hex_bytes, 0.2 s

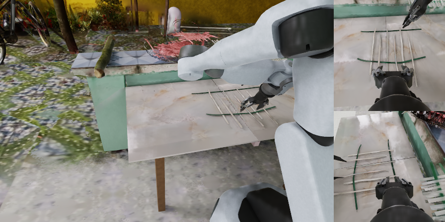R 459 594 1049, -42 91 -1, -3 0 100, 27. L 419 608 794, -7 91 41, 99 -1 17, 89. Camera 655, 0 61 79, 100 0 0

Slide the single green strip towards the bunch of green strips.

99C8089538667FF72DB0F80A7FE7FE800800800002
